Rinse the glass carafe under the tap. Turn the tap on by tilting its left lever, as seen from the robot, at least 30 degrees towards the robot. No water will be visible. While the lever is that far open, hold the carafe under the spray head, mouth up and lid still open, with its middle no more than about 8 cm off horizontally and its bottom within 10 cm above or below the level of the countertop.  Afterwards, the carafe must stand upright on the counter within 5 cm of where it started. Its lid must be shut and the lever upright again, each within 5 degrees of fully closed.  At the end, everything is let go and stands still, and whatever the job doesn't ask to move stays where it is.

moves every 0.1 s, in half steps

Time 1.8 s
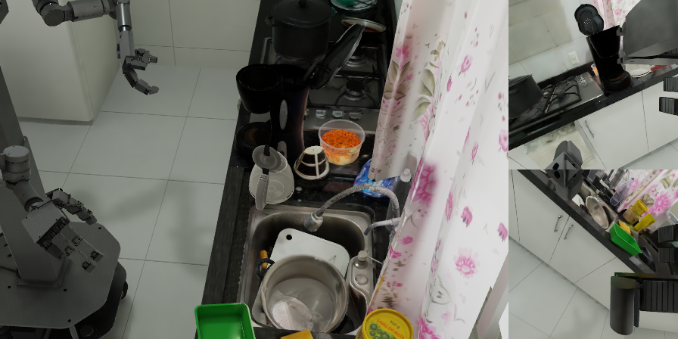C544 R390825517569571515487491599124e287787528 L410829723583548529529508405129e321783742 E500548

R504498496 L500512500500500500495 B500500499
R506498496 L500522502500500500495
R506496494500500504500 L500528502
R506496494 L502528502
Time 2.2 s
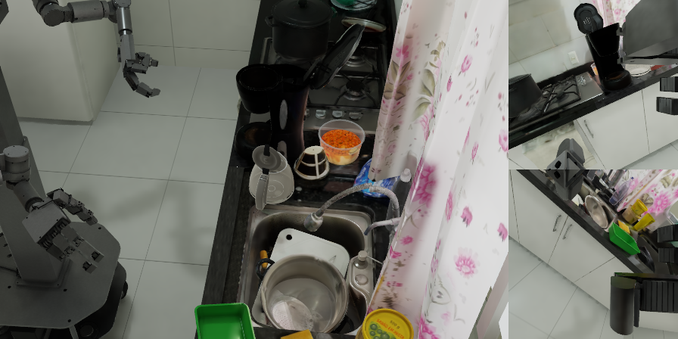C544 R391824516568572515487492599123e288787526 L410833722583548529529508405122e321783742 E500548

R506496494500502502500 L502528502
R506498494 L500526502
R508496494500500504500 L500526502
R506498496 L502520502
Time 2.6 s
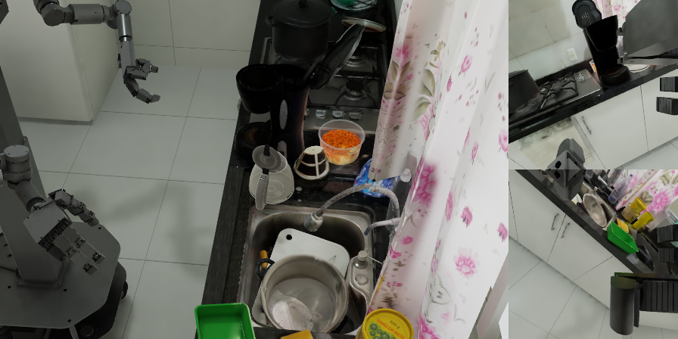C544 R393822514567573514488492599123e288787525 L410839722583548529529508405122e321783742 E500548

R504498496 L502518502
R506498494500502502500 L502524502
R506498494 L500528502
R506496494500500504500 L500526504
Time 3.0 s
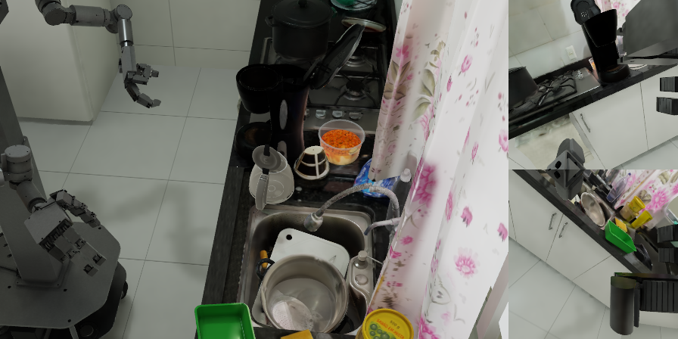C544 R394821512567573513489492599123e289787525 L410845722583548529529508405122e323782743 E500548

R506496494 L502526504
R508496494502502502500 L502526502
R508498494 L502526502
R506500498 L502518502
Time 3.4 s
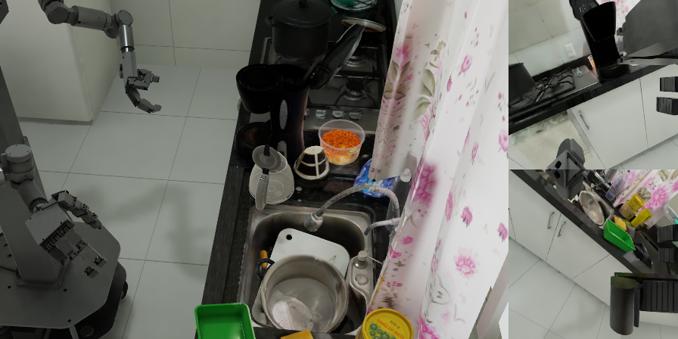C544 R395820510566574513490491599123e290786524 L410851722583548529529508405122e325781743 E500548

R504498498500500504500 L502518502
R506496496 L502524502
R508496494 L502526502
R506498494500500504500 L502524502
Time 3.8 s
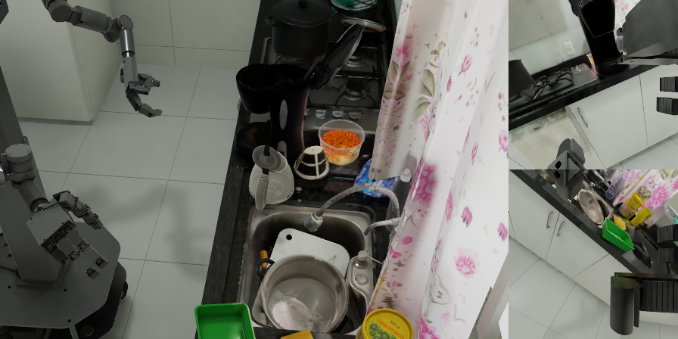C544 R397819508565575513491491599123e291786523 L410856722583548529529508405122e329779744 E500548

R506498494 L502526502
R508496494500502502500 L502526502
R508496494 L504524502
R506498496 L504516502
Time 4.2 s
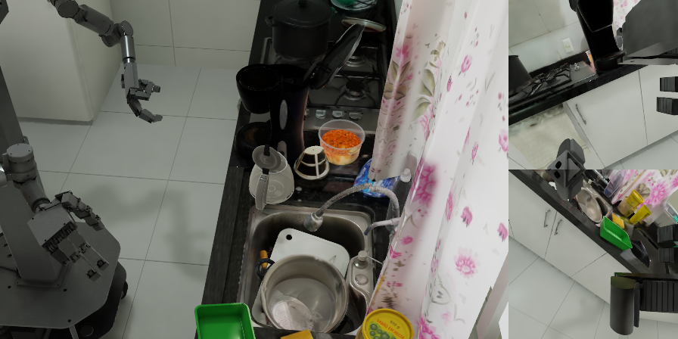C544 R398817506564576512492491599123e292786522 L409862722583548529529508405122e335776746 E500548

R504500496500500504500 L504516504
R506498496 L502522502
R506496494 L506522502
R506500494500502502500 L502526502
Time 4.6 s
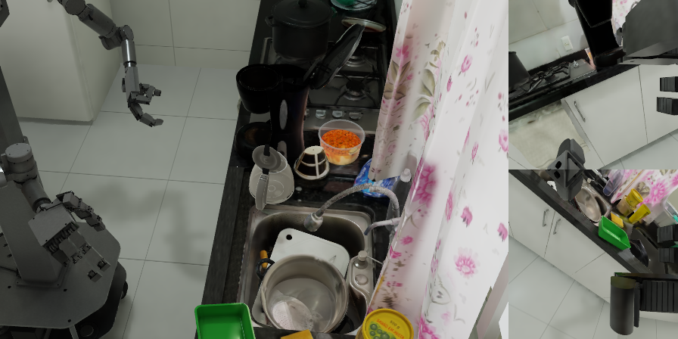C544 R399816504563577511493492599123e292788520 L410867722583548529529509405122e340776747 E500548

R508500494 L500528502
R508500494500500504500 L502526502
R508500494 L502528500
R506500498 L502520500
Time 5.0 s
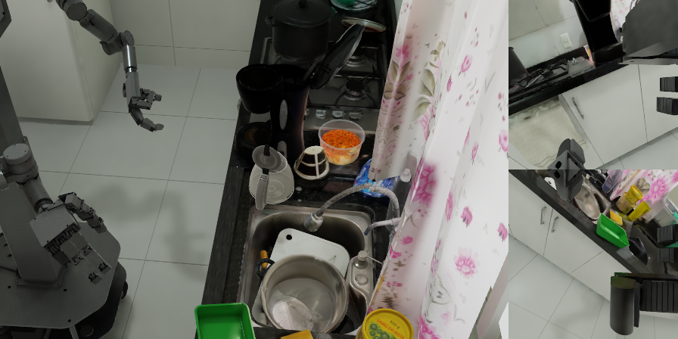C544 R400815502562578510494492599123e293794518 L409873722583548529529509405122e340781748 E500548

R504500498 L502520500
R506498496500502504500 L504520502
R508500494 L502526502
R508498494 L502526502
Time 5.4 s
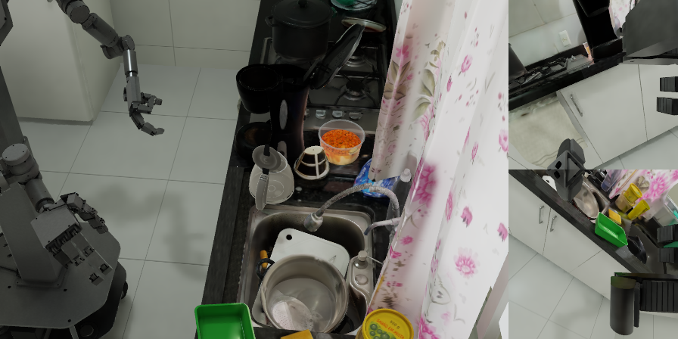C544 R402814500561579509495492600123e295798517 L410878723583548529529509405122e342785748 E500548

R506500494 L502528500
R508500494500500502500 L502528500
R508500494500502504500 L502526500
R506500498 L502518500
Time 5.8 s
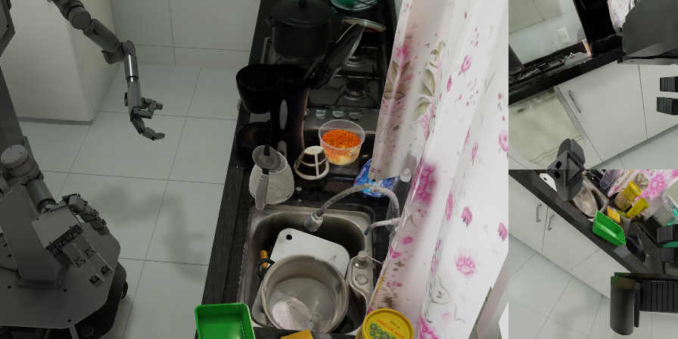C544 R403813498560580508496492600123e297803516 L409884723583548529529509405122e342790748 E500548

R506500498 L502520500
R506500494 L504522502
R508500494500500502500 L504526502
R508498494 L502528500
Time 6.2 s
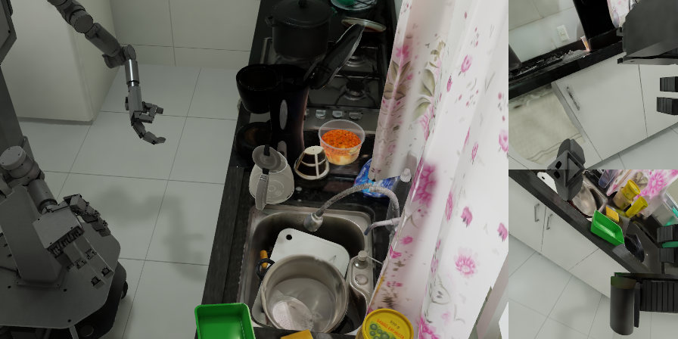C544 R404811496559580508497493600123e299807515 L410889723583548530529509405122e343795749 E500548

R508498494502500504500 L502528500
R508500494 L502526500
R510498493 L502526500
R506500498500500502500 L502518500
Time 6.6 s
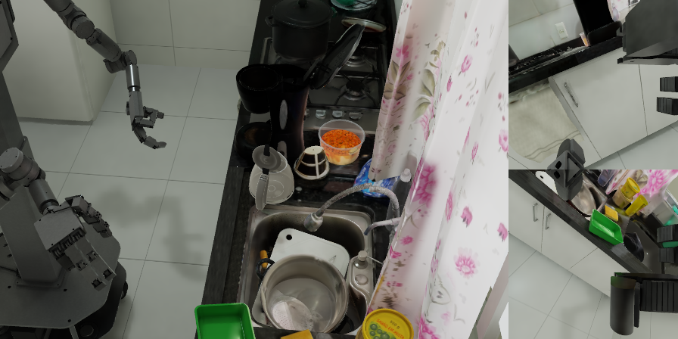C544 R406810493558581508497492600123e303812513 L410895723583548530529509405122e343801749 E500548

R506500498 L502520500
R508498496500502502500 L502524500
R508500494 L502528500
R508498494500500502500 L502526500
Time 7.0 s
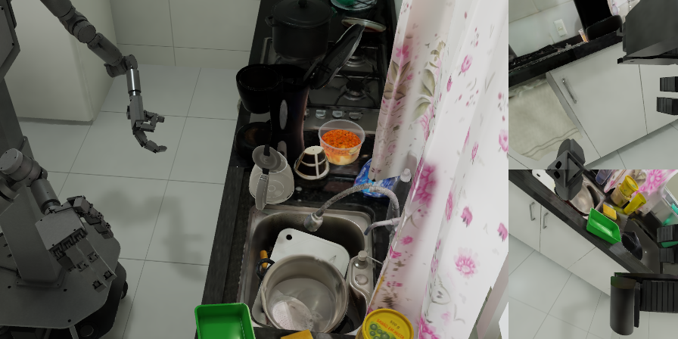C544 R407809492557582507499492600123e307816513 L410900723583548530529509405122e343805749 E500548

R508500494 L502526502
R508498494500500504500 L502526502
R508498494 L502528500
R508500498 L502518498
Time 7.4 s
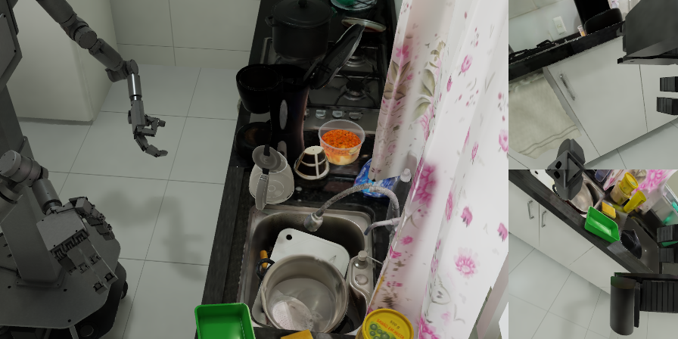C544 R408808489556583507500492600123e312820512 L410906723583548530529509405122e343811749 E500548

R508502498 L502518500
R508498494500500504500 L504522502
R508498494 L502528500
R508498494500502502500 L502528500
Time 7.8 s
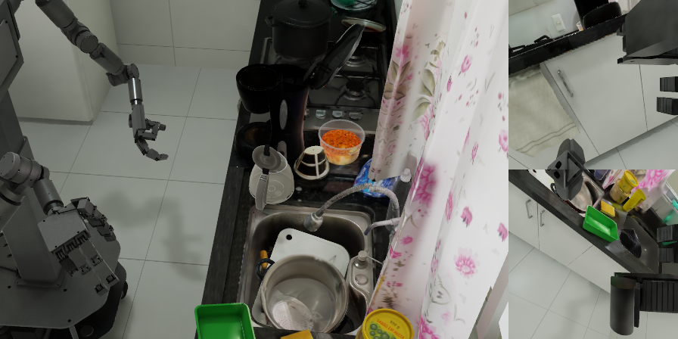C544 R409807487555583506501493600123e317822511 L410911723583548530529509405122e343816749 E500548

R508498494 L502526500
R510498493 L502526500
R510498495500500502500 L502524500
R506500498 L502520500
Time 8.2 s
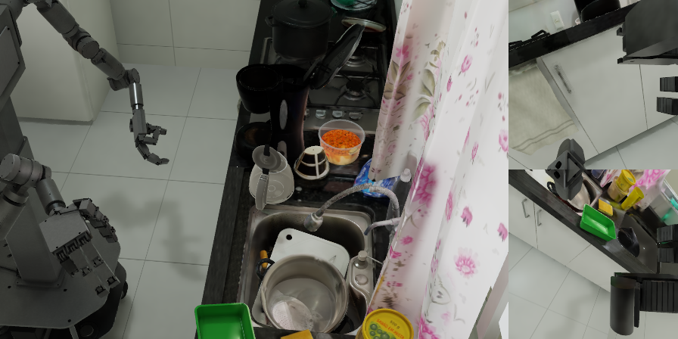C544 R411805485554584505502493600123e322825510 L410916723583547530529509405122e343822749 E500548

R506500498 L502516500
R506500498500500504500 L502516500
R506500498 L502518500
R506500498 L500518500
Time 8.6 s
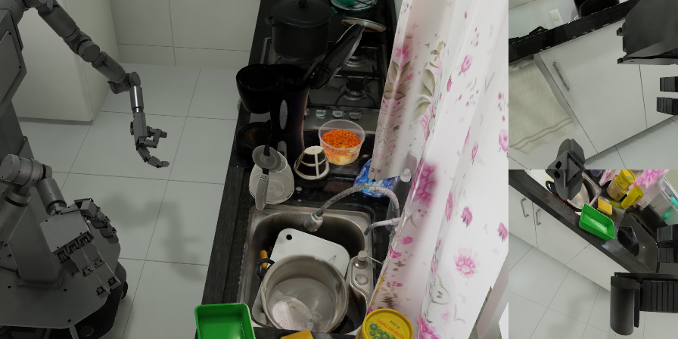C544 R411804484553584505503493600123e325826509 L410920723583548530529509405122e343825749 E500548

R506500498 L500516500
R504500498 L500514500
R504502500 L502512500
R504502500 L500512500
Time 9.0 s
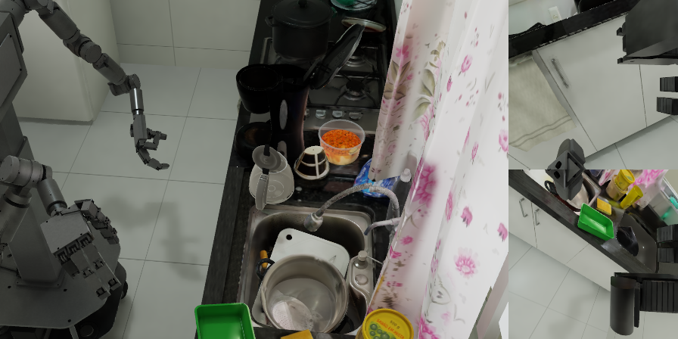C544 R412804483553584505503493600123e327827509 L410923723583548530529509405122e344827749 E500548

R504502500 L500512500
R504500502500500502500 L500510500
R504502502 L502508500
R504502502 L502506500
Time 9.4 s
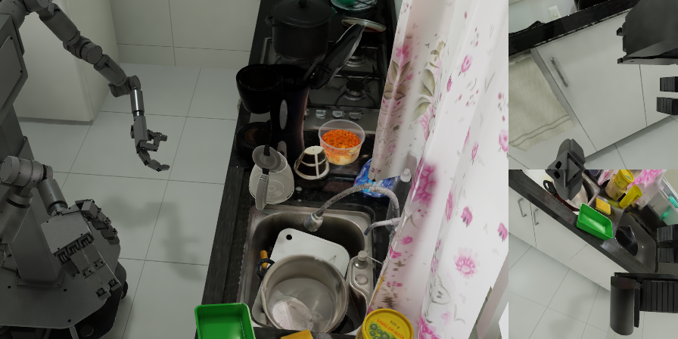C544 R412803482553585504503493600123e329827508 L410924723583548530529509405122e345829749 E500548

R504502502 L500508500
L500508500
R502502502e507498492 L500506500
R502502502500500504500e506496492 L500504500
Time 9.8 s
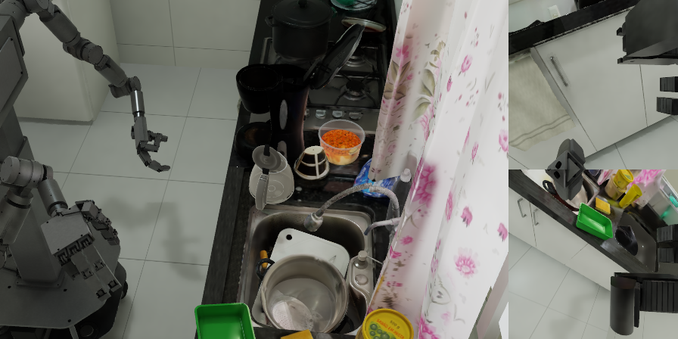C544 R412803482553585504504492600123e330827508 L411925723583547530529509405122e345829749 E500548

R502502500 L500506500
R504502502 L500506500
R504504502 L500506500
R502504502 L500504500
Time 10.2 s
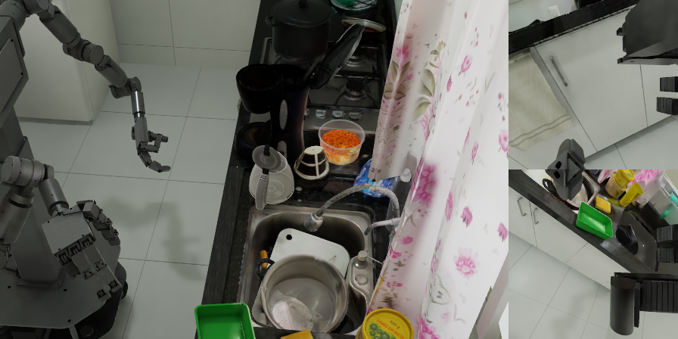C544 R413803481552585504504493600123e331827507 L411926724583547530529509405122e345830750 E500548

R502502502 L502506500
L502506500
R504502502 L500506500
L500504500
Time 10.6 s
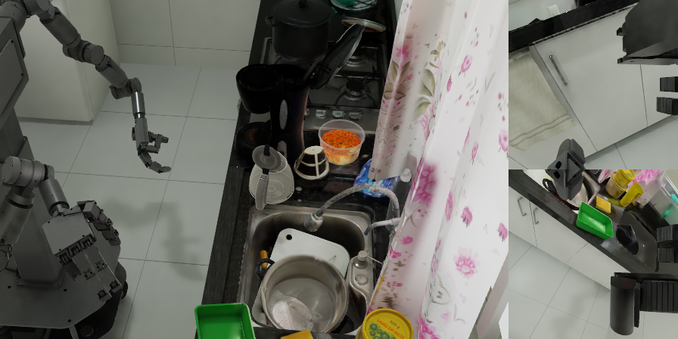C544 R413803481552585505504492600123e332827507 L411927724583547530529509405122e345831750 E500548

hold
hold
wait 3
B505500506
B509500511
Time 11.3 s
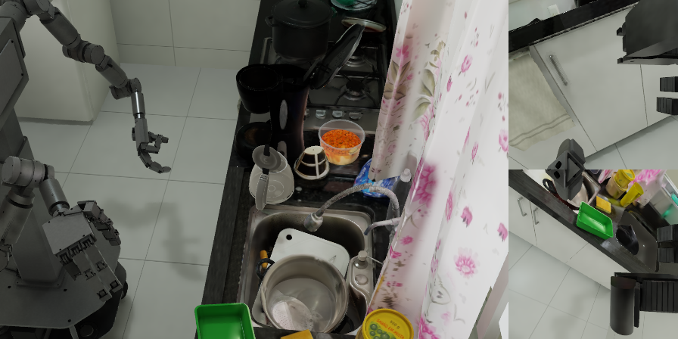C544 R414803482552585505503492600123e333827507 L411927724583547530529509405122e346831750 E500548

B514501516
B517501519
B518501521
B519501521
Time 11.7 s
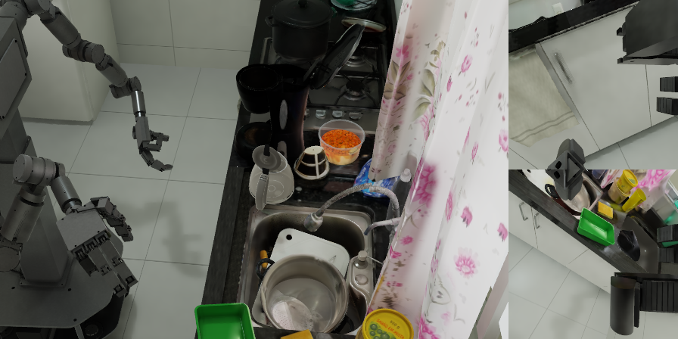C544 R422803485551586506500492600123e340827508 L412927727582547533532509406122e346831751 E500548

B519501521
B519501522
B519502522
B518502522
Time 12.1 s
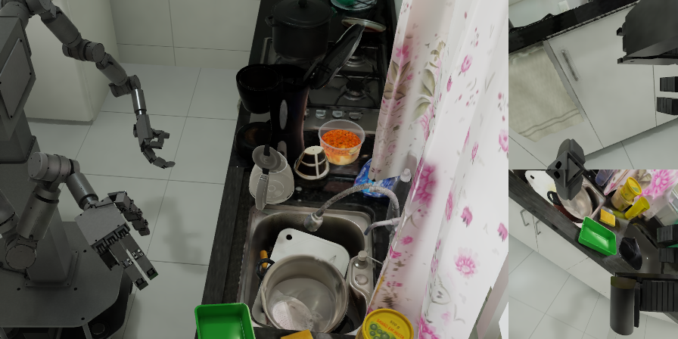C544 R432803490551586508496492600123e349827510 L413927731580547536536509407122e346831753 E500548

B518502522
B518502522
B519502521
B519502521
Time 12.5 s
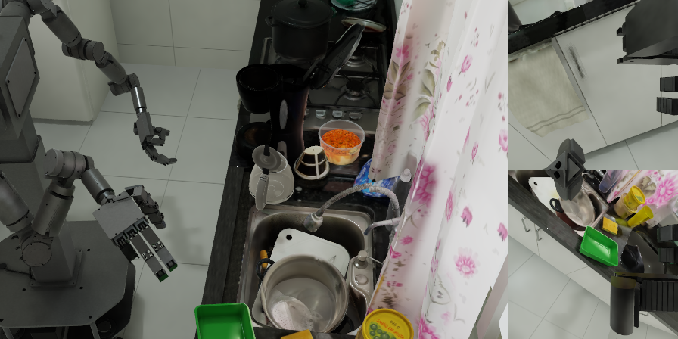C544 R442803496551586510492492599123e359827512 L413927736579547539540509409122e345831755 E500548

B519502521
B519502522
B519502522
B519501522
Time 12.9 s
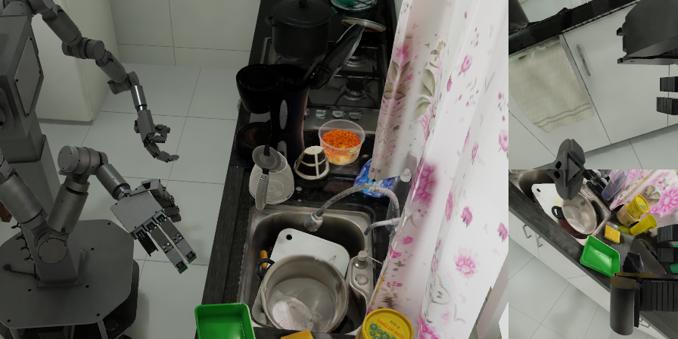C544 R452803502550586512488492599123e368827515 L414927741577547542543509410122e345831757 E500548

B519501522
B519501522
B519502521
B519502521
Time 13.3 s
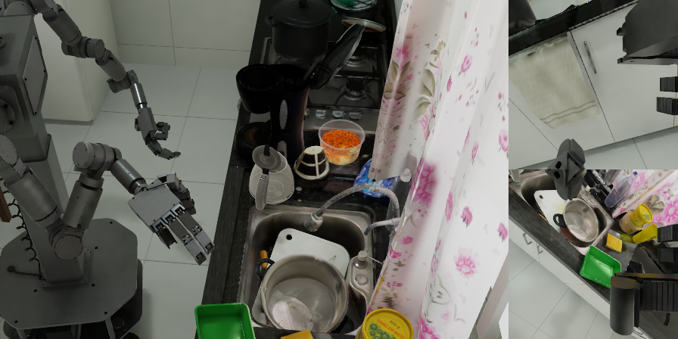C544 R462803508550586514485492599123e377827518 L414927745576547545547509412122e345831759 E500548

B519502522
B519502521
B519502522
B519502522
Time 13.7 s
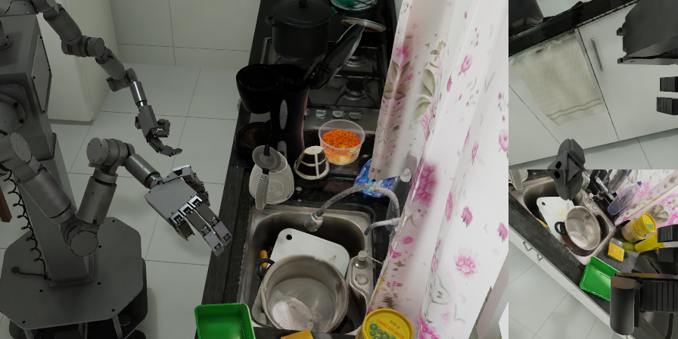C544 R471803515549586516481492598123e386827521 L414927750574547548550509414122e344831761 E500548

B519501522
B519501522
B519501522
B519502521
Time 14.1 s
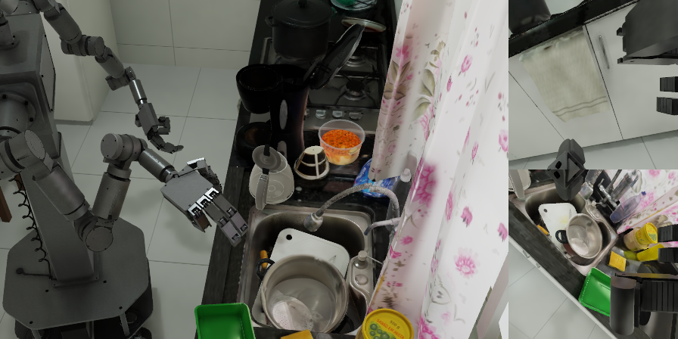C544 R481803522548586518477492597123e395827525 L414927754572547551554509416122e344831762 E500548

B519502521
B519502521
B519502522
B519501522
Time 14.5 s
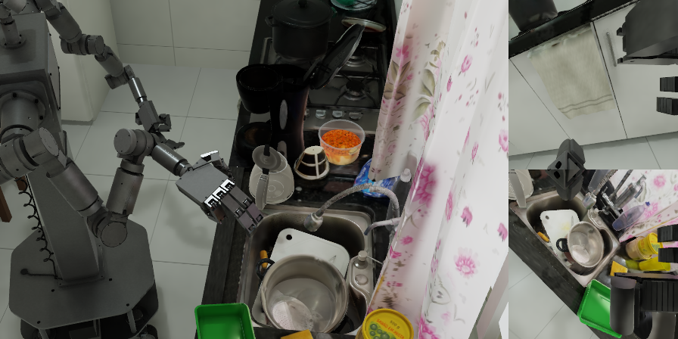C544 R489803529548586520473492596123e404827529 L414927759570547554557509418122e343831764 E500548

B519501522
B519501522
B519501522
B519502521
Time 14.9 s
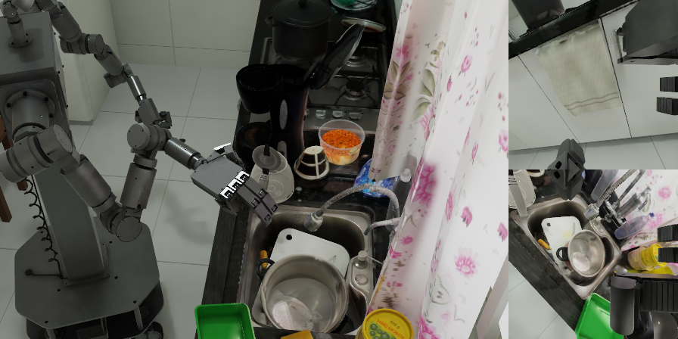C544 R498803537547586522469492595123e413827533 L413927764568547556560509421122e343831766 E500548

B519502521
B519502521
B519501522
B519501522
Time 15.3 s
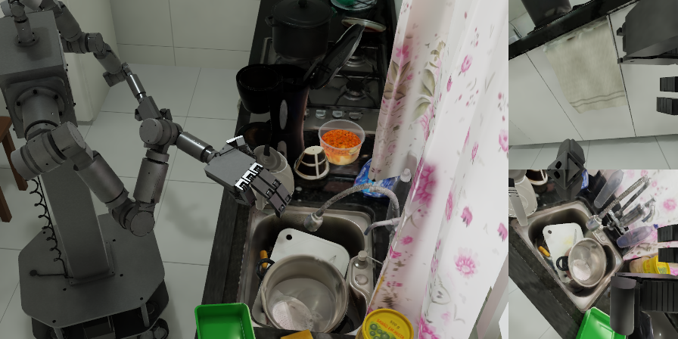C544 R506803545546586524466492594123e421827538 L413927768565547559563509423122e342831768 E500548

B519501522
B519501522
B519502522
B519502522
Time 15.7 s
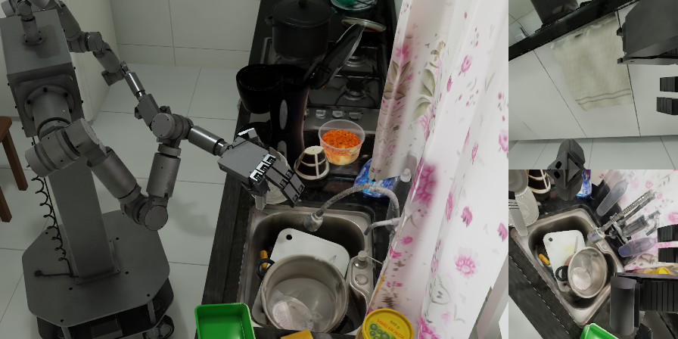C544 R514803553545586526462492592123e429827543 L412927773563547562566509425122e341831770 E500548

B519502521
B519501521
B519501521
B519501522
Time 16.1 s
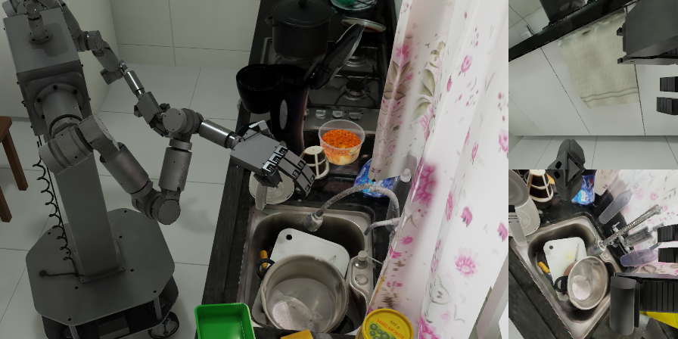C544 R521803562544586527458492591123e437827549 L411927777561547564569509428122e340831772 E500548

B519501522
B519501522
B519501522
B519501521
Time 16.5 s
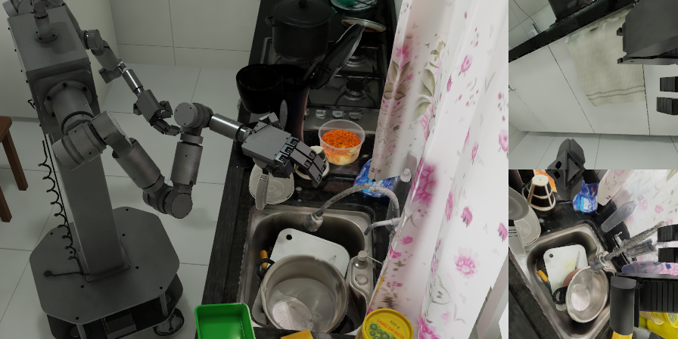C544 R529803571543586529455492589123e445827554 L409927782558547566572509431122e339831773 E500548

B519501521
B519501522
B519501522
B519501522
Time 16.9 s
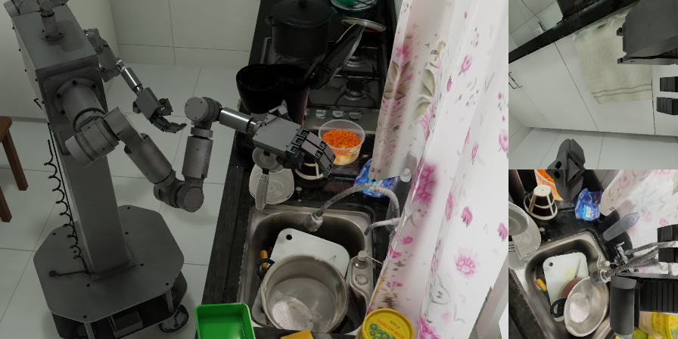C544 R535803580542586531451492587123e452827560 L408927786555547569574509434122e338831775 E500548

B519502522
B519502522
B519501521
B519501521
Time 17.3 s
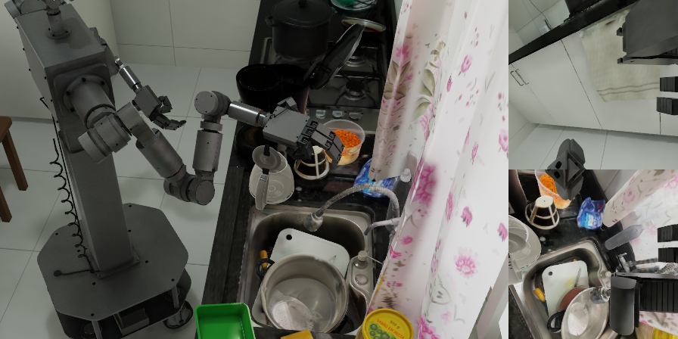C544 R542803590540586532448492585123e459827566 L406927791553547571577509437122e337831777 E500548

B515501516
B510501510
B506500505
hold
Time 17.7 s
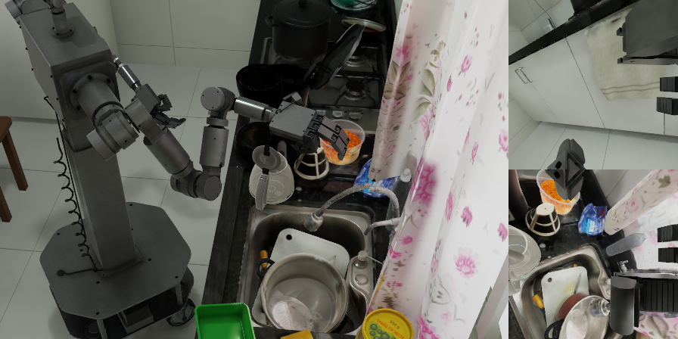C544 R545803596540586533446492584123e464827570 L405927793551547572578509438122e337831778 E499549

hold
hold
hold
E300508
E300508
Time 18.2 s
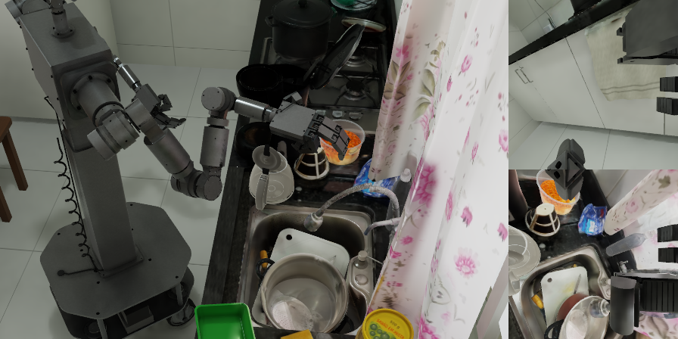C544 R545803596540586533446492584123e464827570 L406927793551547572578509438122e337831778 E488549

E342503
E412500
E475500
hold
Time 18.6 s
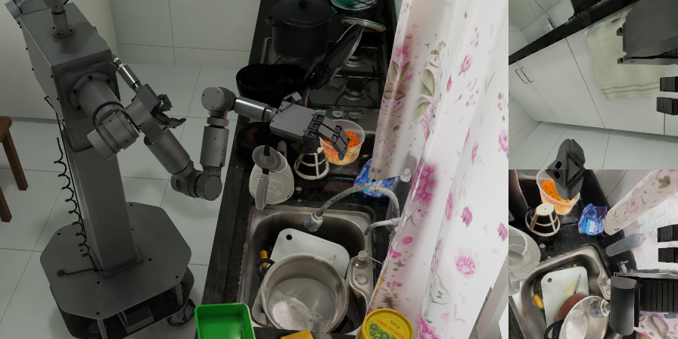C544 R545803596540586533446492584123e464827570 L406927793551547572578509438122e337831778 E460550

hold
R506510497
R513520494500498502500
R515524492499498504500
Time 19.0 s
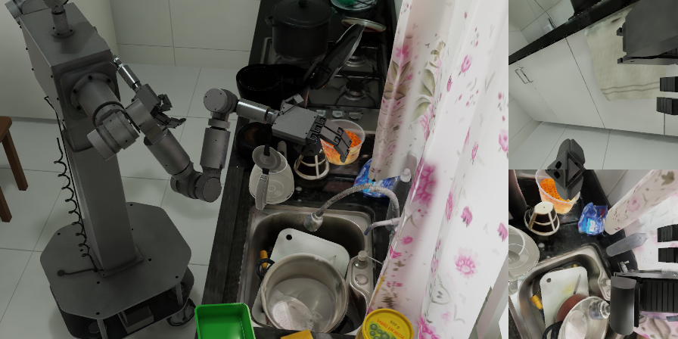C544 R547806595539586534445492583123e463828569 L406927793551547572578509438122e337831778 E460550

R515524494499498504500
R515524494501498504500
R515524494501498504500
R511520494
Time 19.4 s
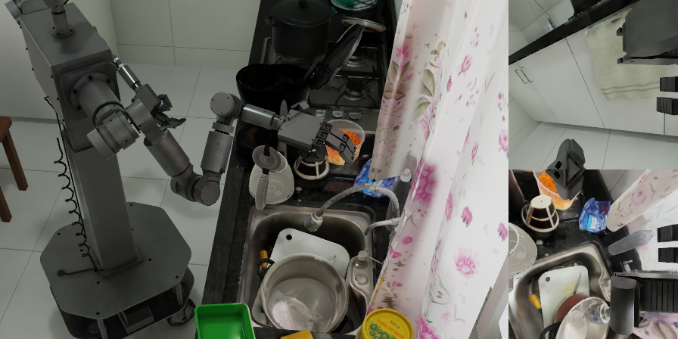C544 R550810594536587534445490583123e463828566 L406927793551547572578509438122e337831778 E460550

R511520494501498504500
R513524494501498504500
R515524494499498504500
R515524494499498504500
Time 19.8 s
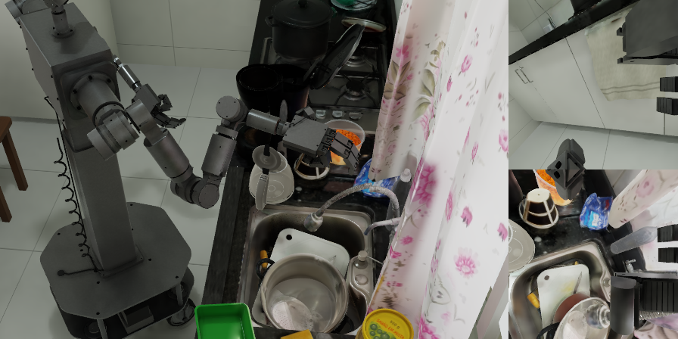C544 R553815593533588535444489582123e462828564 L406927793551547572578509438122e337831778 E460550

R515524494501498504500
R515524494501496504500
R511520494
R511520494501498504500
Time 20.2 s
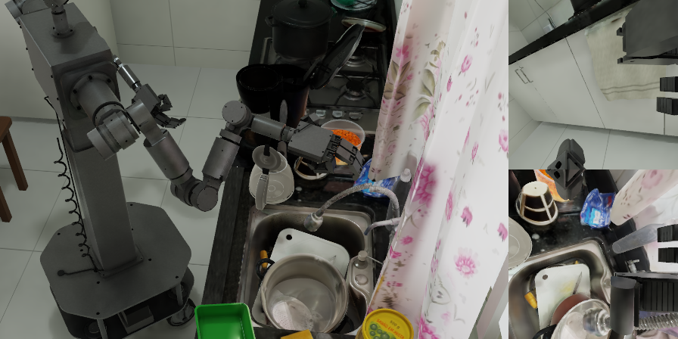C544 R556819591530589535442487581123e462828562 L406927793551547572578509438122e337831778 E460550

R515522494
R515522494501498504500
R515522492
R515524494501498504500
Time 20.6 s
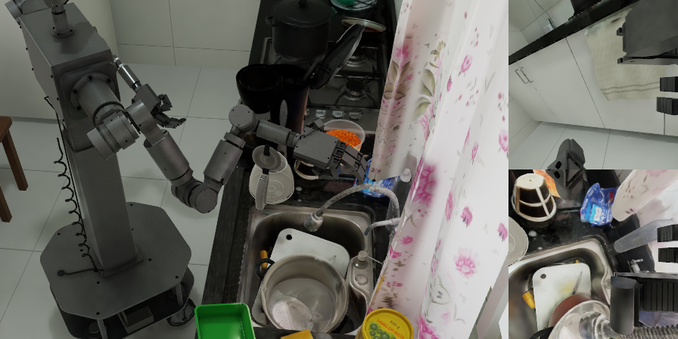C544 R559824590527589536442485580123e462828560 L406927793551547572578509438122e337831778 E460550

R515524494499498504500
R511516494
R511516494500498502500
R515520494
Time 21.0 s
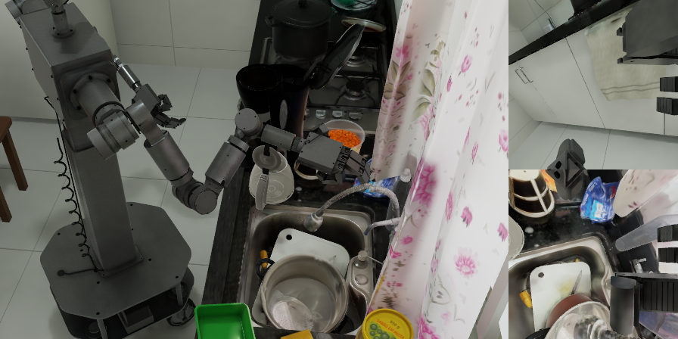C544 R562828589525590536441484579123e462828559 L406927793551547572578509438122e337831778 E460550

R517522493501498504500
R517522493
R517520493500498502500
R517520493
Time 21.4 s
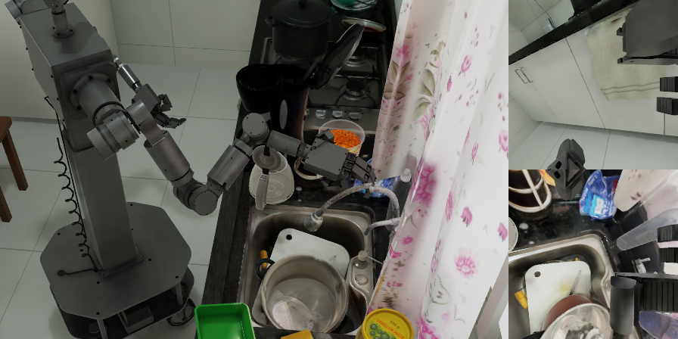C544 R566832587523590537440483578123e462827557 L406927793551547572578509438122e337831778 E460550

R519520493
R521520495
R521518493
R519516493
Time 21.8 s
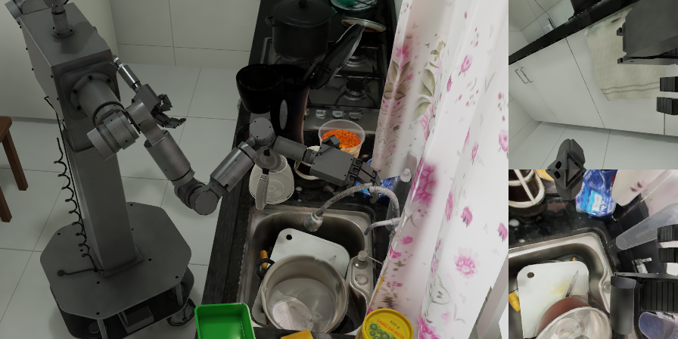C544 R570836586522590537440483578123e463827557 L406927793551547572578509438122e337831778 E460550

R517516495
R516514496
R514512496
R508508497
